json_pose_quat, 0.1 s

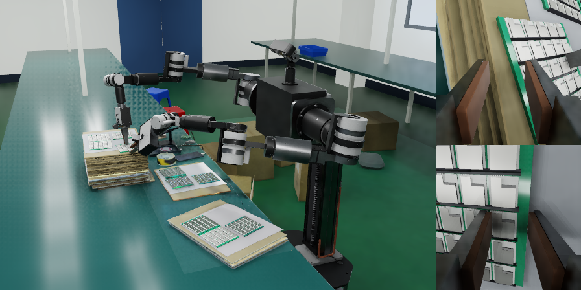R 679 -313 181, -2 23 -97, 7 -97 -23, 22. L 669 -196 185, 51 -61 -60, -24 -77 58, 22. Camera 938 1681 882, -32 -88 -34, -94 34 0
{"right": {"position": [0.679, -0.313, 0.181], "rotation": [0.114, -0.993, -0.036, 0.004], "gripper": 0.022}, "left": {"position": [0.669, -0.196, 0.185], "rotation": [0.335, 0.895, -0.026, 0.293], "gripper": 0.022}}

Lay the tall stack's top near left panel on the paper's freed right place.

{"right": {"position": [0.679, -0.311, 0.181]}, "left": {"rotation": [0.335, 0.895, -0.025, 0.292]}}
